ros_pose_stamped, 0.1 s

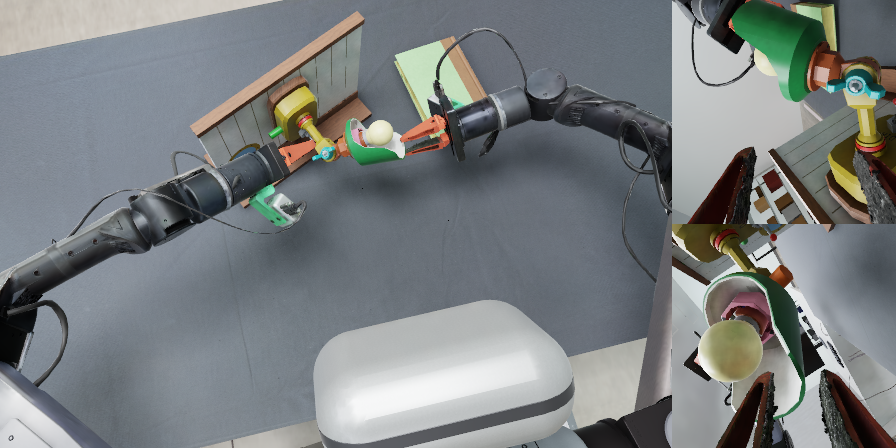R 484 -146 202, -5 98 -21, -50 -21 -84, 22. L 493 42 278, 38 -82 -43, 18 52 -83, 51. Camera 164 69 1029, 26 -7 -96, -25 -97 0
right_pose: {position: {x: 0.4840, y: -0.1459, z: 0.2025}, orientation: {x: -0.755, y: 0.189, z: 0.182, w: 0.600}}
right_gripper: {position: 0.0219}
left_pose: {position: {x: 0.4928, y: 0.0417, z: 0.2777}, orientation: {x: -0.015, y: 0.845, z: -0.490, w: 0.214}}
left_gripper: {position: 0.0508}

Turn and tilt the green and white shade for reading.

right_pose: {position: {x: 0.4812, y: -0.1358, z: 0.1984}, orientation: {x: -0.754, y: 0.188, z: 0.186, w: 0.601}}
right_gripper: {position: 0.0205}
left_gripper: {position: 0.0503}
